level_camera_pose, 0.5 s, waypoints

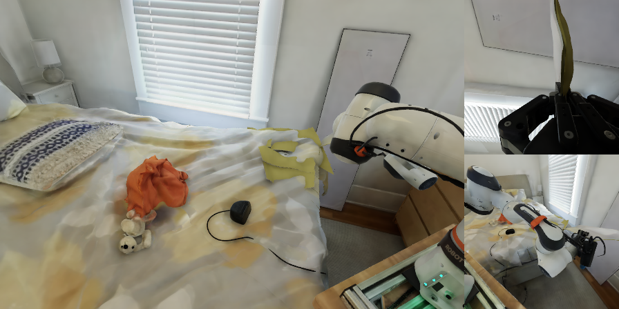R 695 541 1003, -7 -2 100, 9 100 2, 5. Camera 712, 2 56 83, 100 -4 0
R674635501493498600509600502005

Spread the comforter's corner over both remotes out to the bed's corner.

R674636505493495600504600505000
